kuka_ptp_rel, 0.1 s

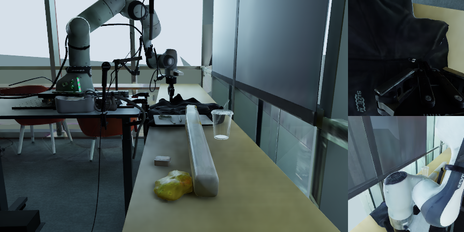R joints 24 54 15 -99 -26 150 47, 489 408 44, -1 0 -100, -16 99 0, 7. Camera 512 -1566 365, 0 98 -22, 100 0 0

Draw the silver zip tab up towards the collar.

PTP_REL {A1 -0.78, A2 -2.16, A3 0.71, A4 -1.72, A5 0.57, A6 -0.60, A7 -0.16}
GRIP(48.4)
